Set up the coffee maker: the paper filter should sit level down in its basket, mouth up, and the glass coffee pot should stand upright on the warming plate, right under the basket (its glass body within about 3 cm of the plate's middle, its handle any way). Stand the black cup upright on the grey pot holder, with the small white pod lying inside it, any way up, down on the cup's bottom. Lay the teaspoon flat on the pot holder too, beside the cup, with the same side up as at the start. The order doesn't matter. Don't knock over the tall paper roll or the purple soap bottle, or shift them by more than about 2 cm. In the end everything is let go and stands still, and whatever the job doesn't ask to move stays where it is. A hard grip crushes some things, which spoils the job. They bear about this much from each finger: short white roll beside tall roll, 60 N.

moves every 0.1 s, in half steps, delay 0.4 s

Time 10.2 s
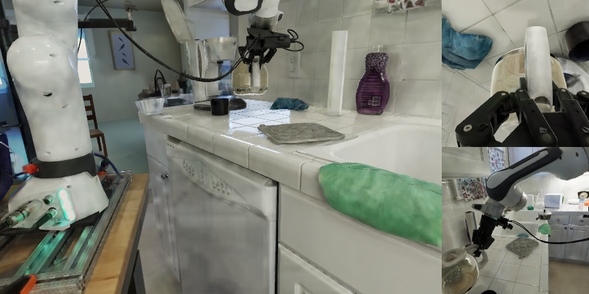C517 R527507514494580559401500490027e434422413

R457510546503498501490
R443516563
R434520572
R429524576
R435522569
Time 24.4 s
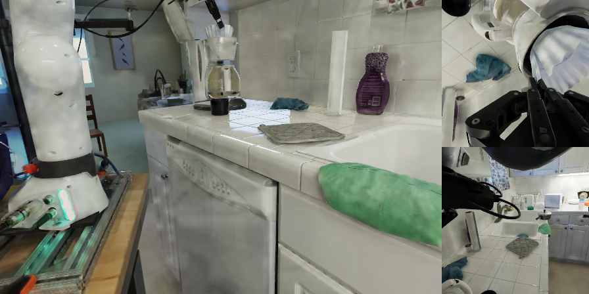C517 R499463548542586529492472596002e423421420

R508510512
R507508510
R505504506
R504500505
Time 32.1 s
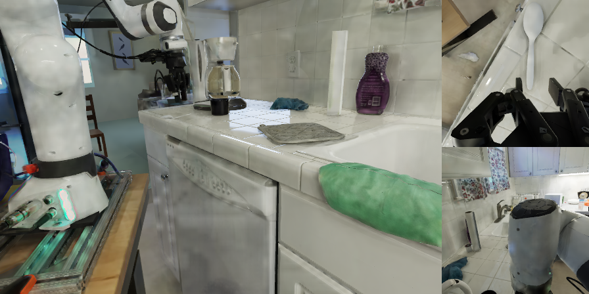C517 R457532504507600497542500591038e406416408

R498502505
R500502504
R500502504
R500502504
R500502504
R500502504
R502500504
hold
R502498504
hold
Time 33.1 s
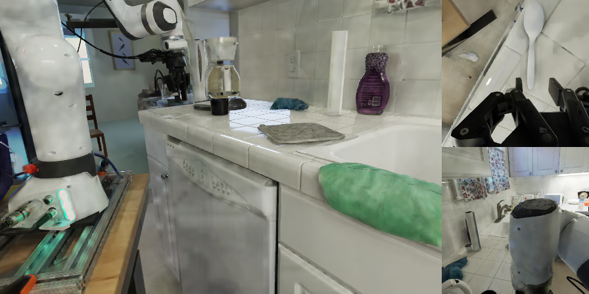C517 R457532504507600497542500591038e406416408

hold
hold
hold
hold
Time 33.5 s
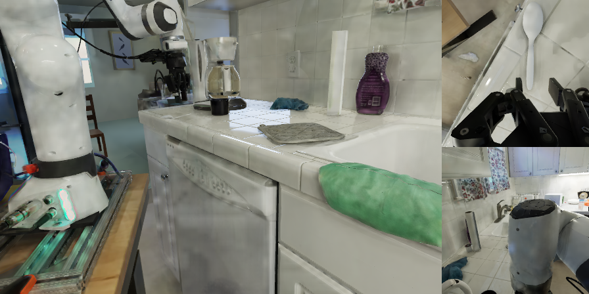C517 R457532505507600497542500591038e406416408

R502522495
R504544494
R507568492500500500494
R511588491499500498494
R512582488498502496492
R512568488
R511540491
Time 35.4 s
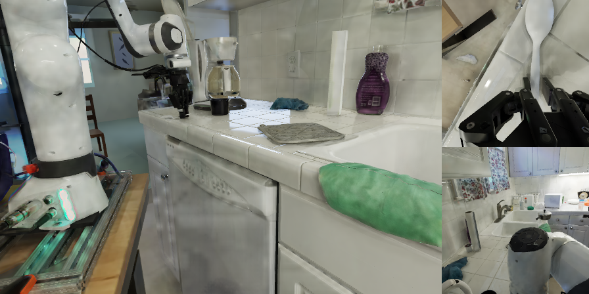C517 R459547504506600497542500591015e415418414

R498498496
hold
hold
hold
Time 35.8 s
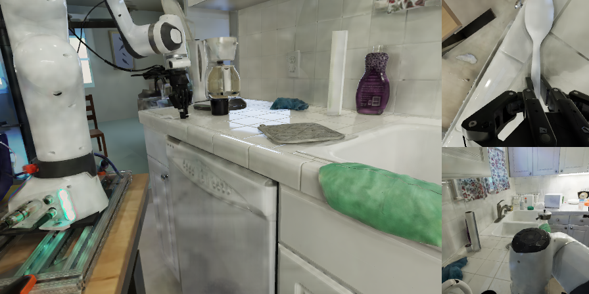C517 R459547504507600497542500591012e415418414

hold
hold
hold
hold
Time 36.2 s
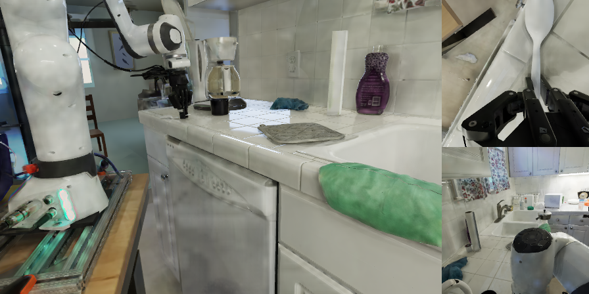C517 R459547503507600497542500591012e414418413

hold
R499484503
R499468503
R526460484500494500490
R550456464498488501490
R588464436496480502490
R613472416495476502490
R631484401495472502490
R638490396495470504490
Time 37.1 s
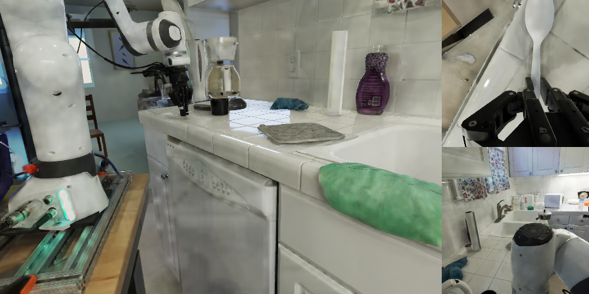C517 R460544503508600499542498591012e412417412

R638494396497468503490
R638496398497468503490
R640496406499468503490
R645496413499468503490
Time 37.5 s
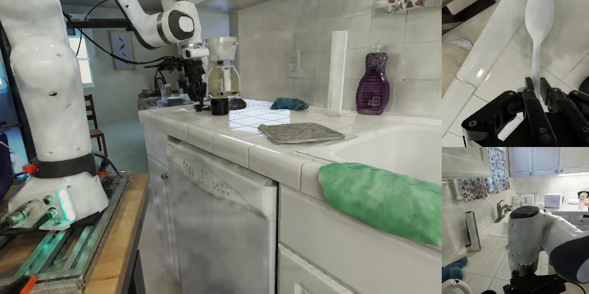C517 R478539493509600499533498594012e412416408

R649500417499466503490
R655506419500466504490
R659512420500468504490
R661514419500468504490
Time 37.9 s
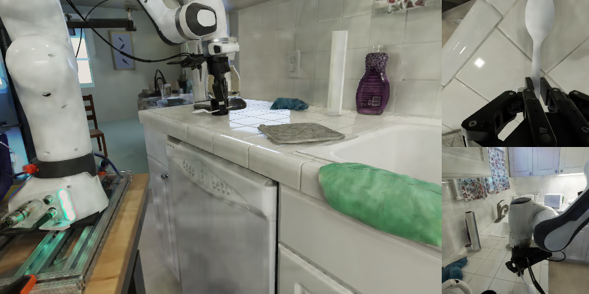C517 R499538475509600499520500598012e415416406

R661516419498470505490
R661516419498470505490
R650520424498474505490
R638526431499476507490
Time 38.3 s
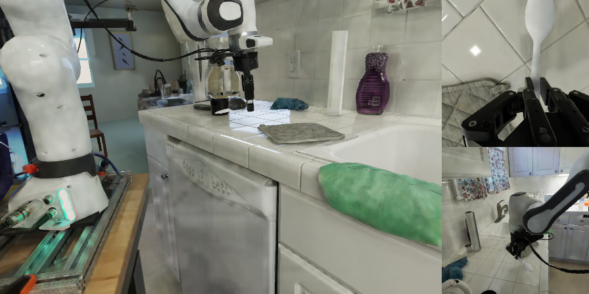C517 R521536460510600500506499600012e423418405

R602540454499480507490
R570554475497486508490
R539556494497490508490
R521550504498492505490
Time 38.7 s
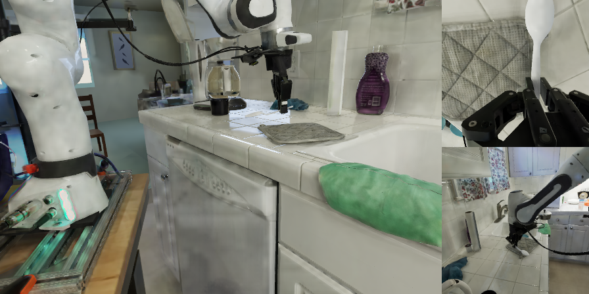C517 R543536446511599501494499600012e435421405

R515534504497492503490
R515520504499494503490
R515512504498494501490
R515510504498494501490
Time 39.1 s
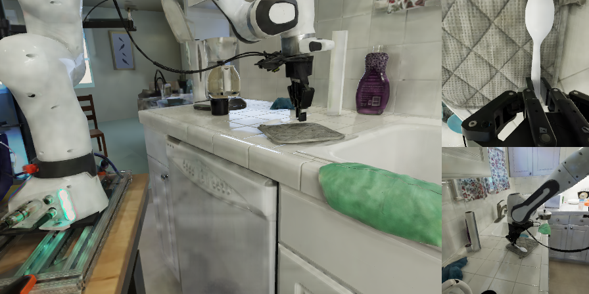C517 R552542441509600502490499599012e444425404

R512512503498494501490
R512512503498494501490
R512512501498496501517
R510510502498496501517
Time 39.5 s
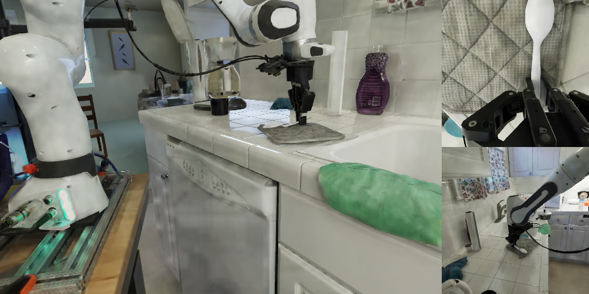C517 R552544441508600502489499599012e446427405

R504506500498498501517
R502502499498500501508
hold
R497498497
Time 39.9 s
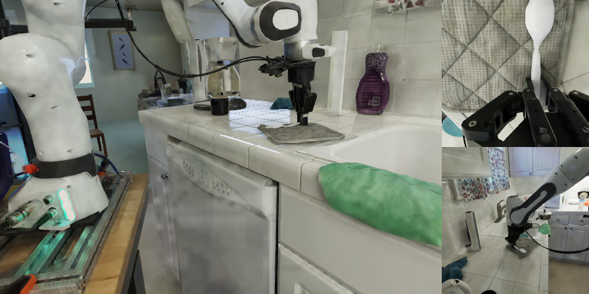C517 R554545441508600502487499599016e447427405

R497498497
R497498497
R497498497
R497498497
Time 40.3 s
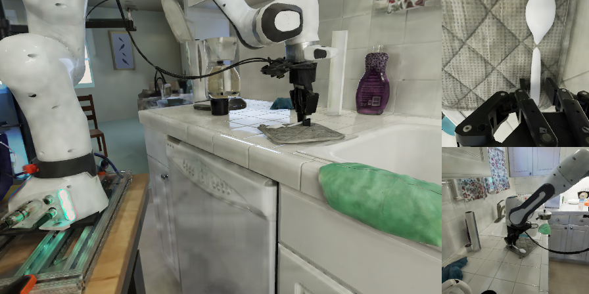C517 R555545442508600502486500599028e448428406

R497498497
hold
hold
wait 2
R497480499
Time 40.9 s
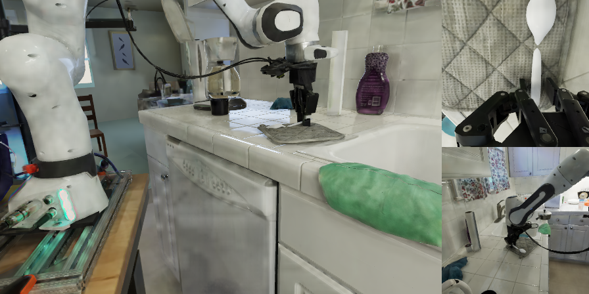C517 R554546441508600501487500599028e448428406

R496462500
R482446515
R467436530503500501500
R438440567503498503500
R412448597504498505500
R392460621507500506505
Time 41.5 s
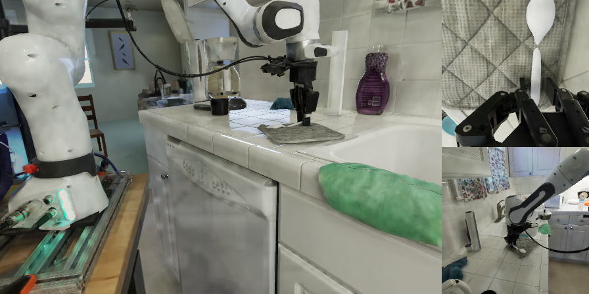C517 R554544441507600501486500599028e447427406

R380470629508500507505
R377476626508502507507
R376478619508502507500
R378476614508502507505
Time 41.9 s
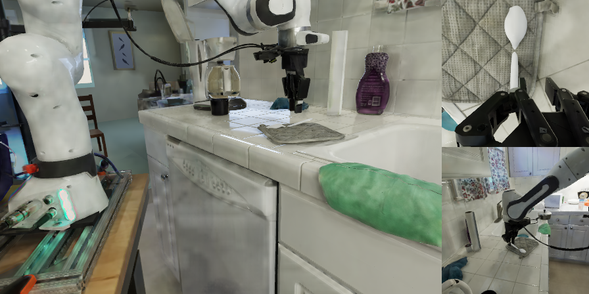C517 R546534453506600501484500599029e441424407

R378476614509502505500
R378474614509502505500
R377474612507504506500
R377472612506504504500
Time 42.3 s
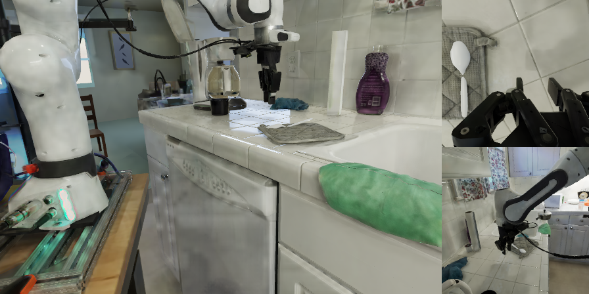C517 R532531471503600503483498598036e435422410

R379472611506504504500
R389474600506504504505
R401476591506504504505
R427482566506504504500
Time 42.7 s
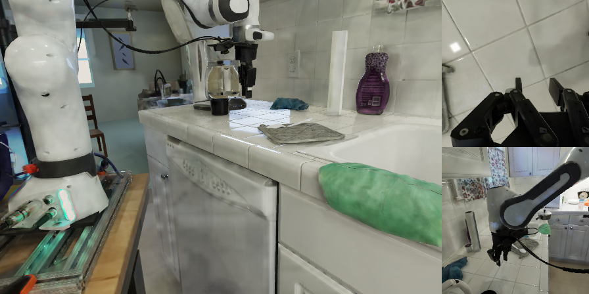C517 R515528490501600505482495598039e430421412

R447486548504504505500
R470490527504504505500
R484494514504504505500
R491496509504504505500
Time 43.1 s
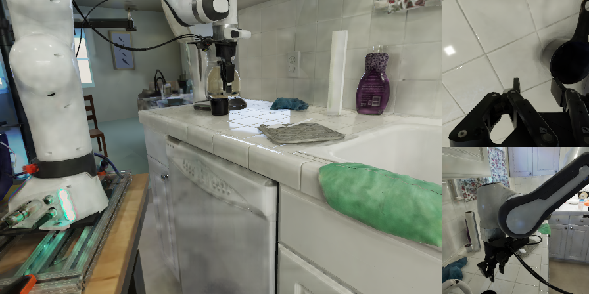C517 R499524505501600507481493598044e426420414

R492498506503504503500
R492498506503504503500
R492498506
R492498506
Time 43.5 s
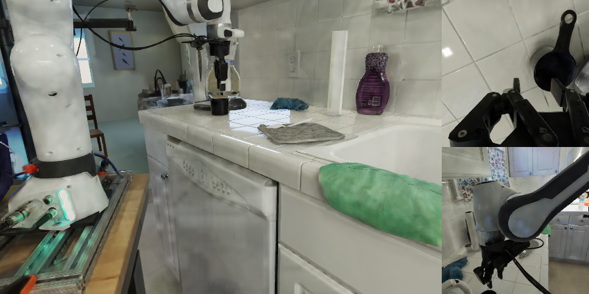C517 R495523509500600507482493598044e425420414

R495498504
R496498502
hold
hold
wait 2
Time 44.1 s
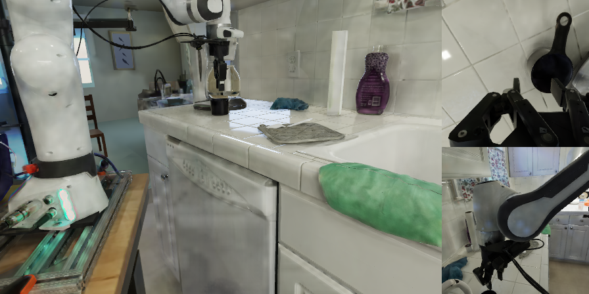C517 R494523510499600508483492598044e425420414

hold
hold
hold
R501524502
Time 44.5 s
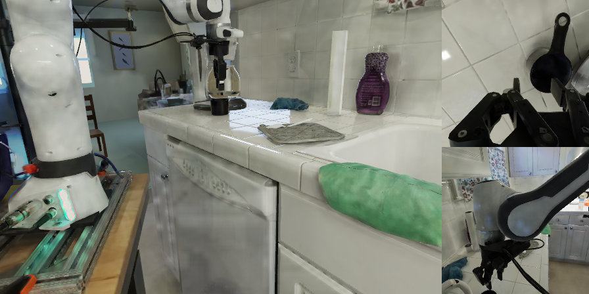C517 R494522510499600509484491598044e424420414

R500548504
R501572508500498500494
R504588514500498500494
R507584515500500500494
R509574516
R510548513
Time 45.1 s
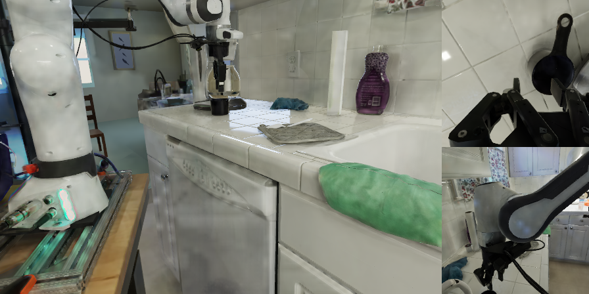C517 R494525510499600509484491598043e425420415

R509528511
R509514509
R509508509499498494500
R509508509499498494464
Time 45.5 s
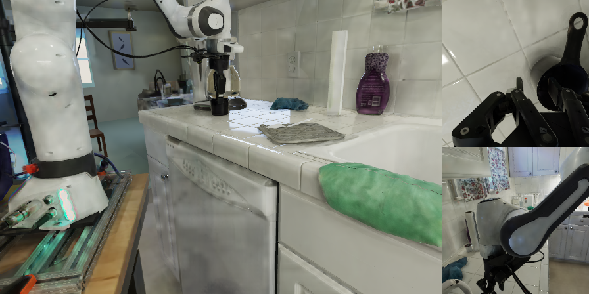C517 R493536510497600509484491598036e429422417

R506510508500498496464
R502510505499498498467
R502508504500498500476
R503504501500500500485
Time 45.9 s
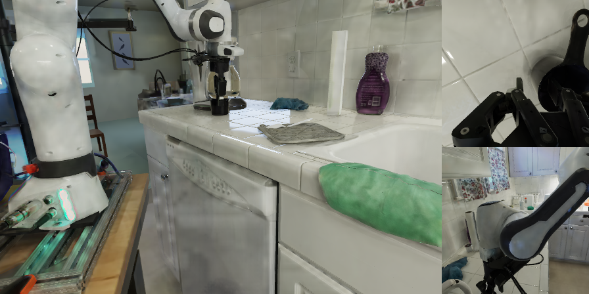C517 R494537511498600509484491598035e430422418

R504500500500500500493
hold
hold
hold
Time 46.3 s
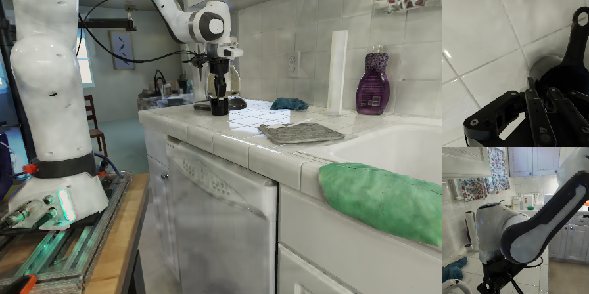C517 R494538512499600509483491598006e430423418

hold
hold
hold
hold
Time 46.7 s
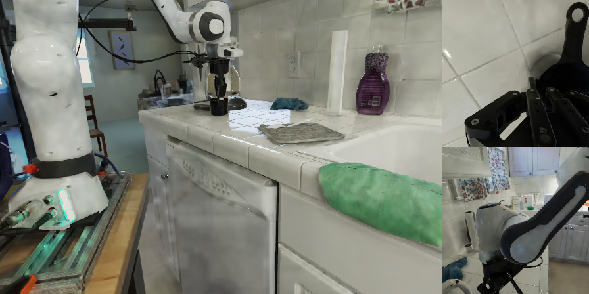C517 R494538512499600509483491598004e431423418

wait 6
R499484487
R498468477
R505458454
R510452430
R519452395
R524460368
R530468342
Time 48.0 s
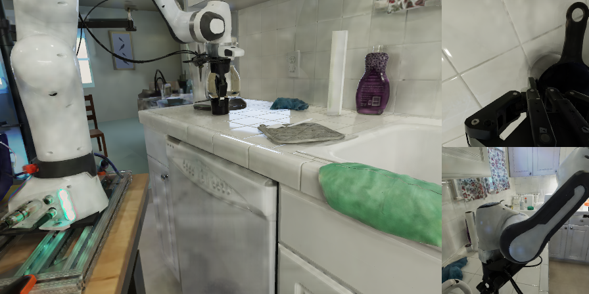C517 R495537511500600509484491598004e430422417

R532472328
R532474323
R530476324
R528478329
